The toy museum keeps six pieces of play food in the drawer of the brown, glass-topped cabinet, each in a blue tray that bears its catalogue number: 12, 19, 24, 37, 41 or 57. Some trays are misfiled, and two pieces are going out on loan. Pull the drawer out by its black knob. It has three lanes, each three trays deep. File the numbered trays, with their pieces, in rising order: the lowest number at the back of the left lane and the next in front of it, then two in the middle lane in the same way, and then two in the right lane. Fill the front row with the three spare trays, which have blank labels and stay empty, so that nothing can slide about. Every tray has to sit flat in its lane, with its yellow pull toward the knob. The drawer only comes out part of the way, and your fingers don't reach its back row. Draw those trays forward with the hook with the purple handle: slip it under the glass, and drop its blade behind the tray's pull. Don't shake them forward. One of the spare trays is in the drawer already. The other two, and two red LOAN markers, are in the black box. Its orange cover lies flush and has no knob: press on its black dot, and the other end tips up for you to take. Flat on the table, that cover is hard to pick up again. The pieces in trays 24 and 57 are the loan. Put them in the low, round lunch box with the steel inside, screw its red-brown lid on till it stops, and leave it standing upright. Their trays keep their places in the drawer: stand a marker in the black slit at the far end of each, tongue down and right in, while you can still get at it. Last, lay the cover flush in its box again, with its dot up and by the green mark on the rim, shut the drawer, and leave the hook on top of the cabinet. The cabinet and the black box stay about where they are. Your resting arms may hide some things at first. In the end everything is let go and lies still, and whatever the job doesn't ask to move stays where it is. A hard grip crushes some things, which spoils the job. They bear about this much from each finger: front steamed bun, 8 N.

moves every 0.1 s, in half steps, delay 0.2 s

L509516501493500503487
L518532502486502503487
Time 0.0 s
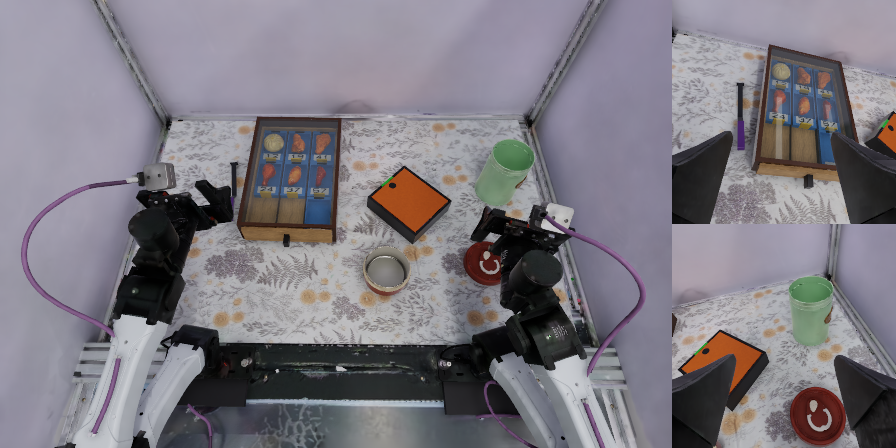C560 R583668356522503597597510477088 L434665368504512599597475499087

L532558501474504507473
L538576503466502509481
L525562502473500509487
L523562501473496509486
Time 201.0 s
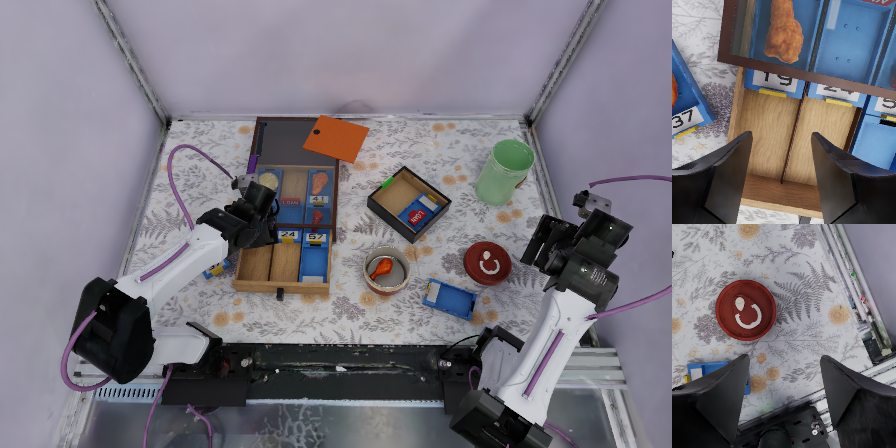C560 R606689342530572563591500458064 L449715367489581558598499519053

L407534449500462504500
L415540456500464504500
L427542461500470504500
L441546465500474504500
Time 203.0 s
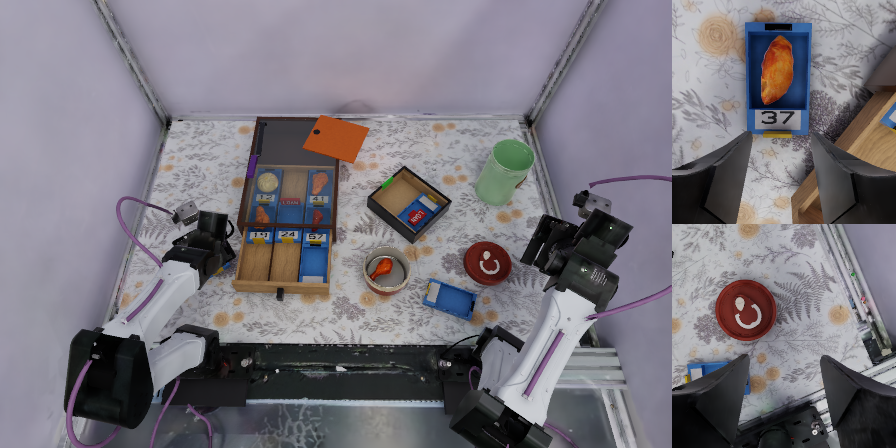C560 R606689342530572563591500458064 L420725358463575555583501556053

L500508493
L500502496
hold
hold
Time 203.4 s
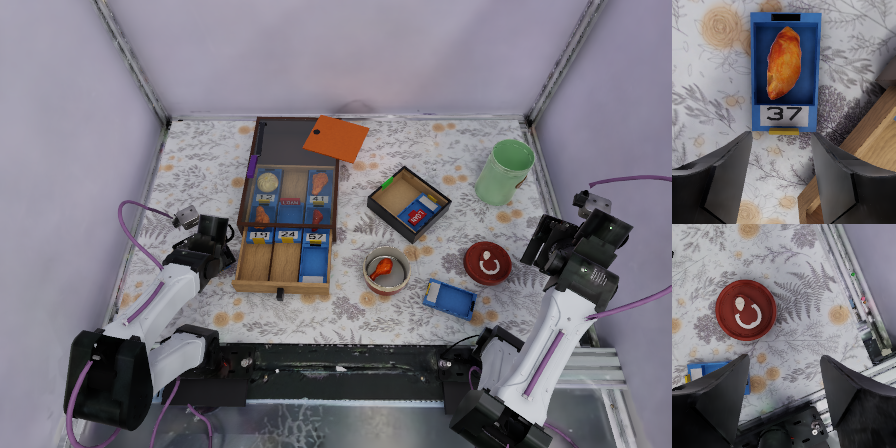C560 R606689342530572563591500458064 L419727356462576553583502556053

hold
hold
hold
L503514495
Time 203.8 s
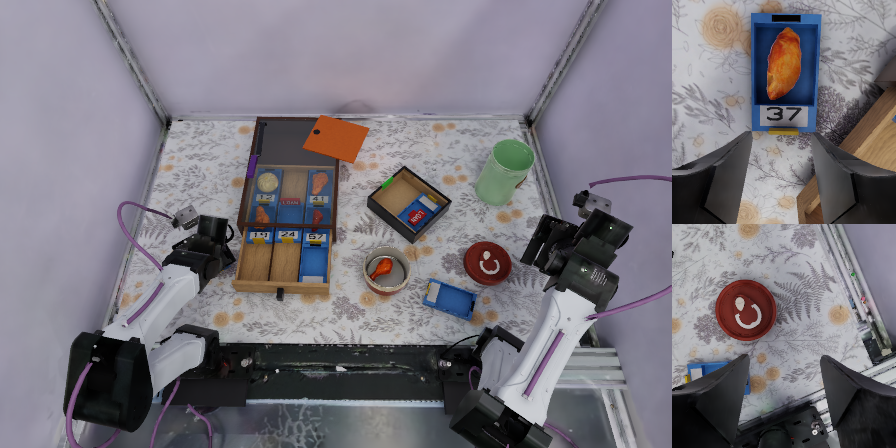C560 R606689342530572563591500458064 L419727356462575554582501557053

L506524494
L508524495
L507520504
L504514509
L504516509
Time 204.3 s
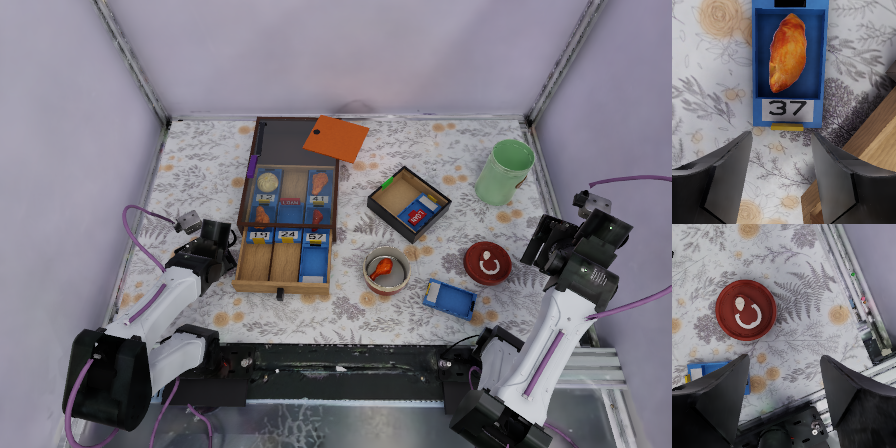C560 R606689342530572563591500458064 L420730354462576552583503556053

L503516507
L504516509
L504516509
L503510511
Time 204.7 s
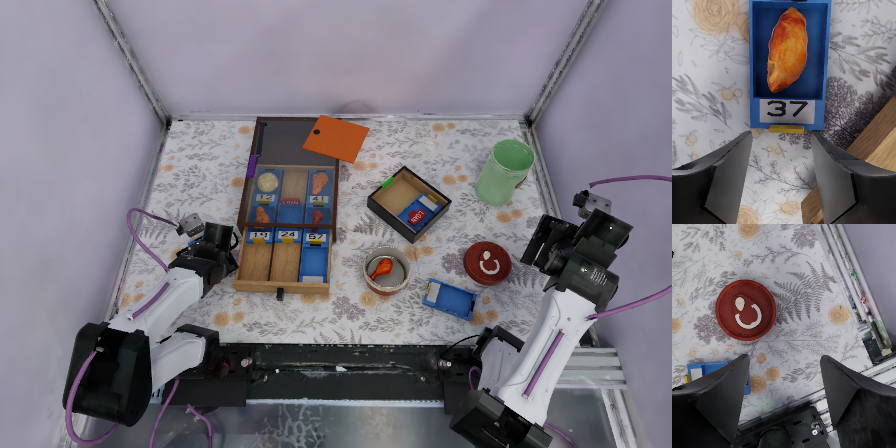C560 R606689342530572563591500458064 L420733354462576552582503557053

L504504509
L504498509
L502498508
L503500507
